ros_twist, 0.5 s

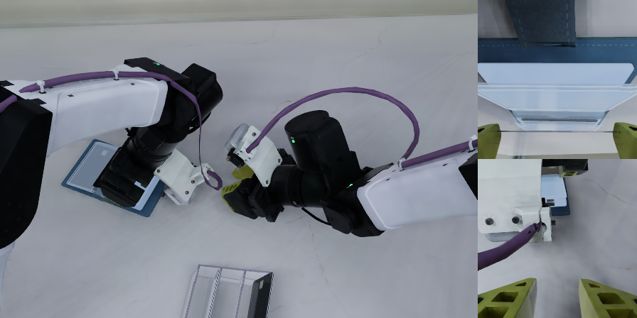R 317 -7 58, 40 74 -54, 88 -48 1, 32. L 361 156 38, 22 42 -88, -91 42 -3, 85. Camera -98 -5 710, 58 -2 -82, -3 -100 0

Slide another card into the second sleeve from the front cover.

right_twist: {linear: {x: 0.000, y: 0.000, z: 0.000}, angular: {x: 0.00, y: 0.00, z: 0.00}}
right_gripper: {position: 0.032}
left_twist: {linear: {x: 0.001, y: 0.001, z: -0.016}, angular: {x: 0.02, y: 0.03, z: 0.02}}
left_gripper: {position: 0.082}
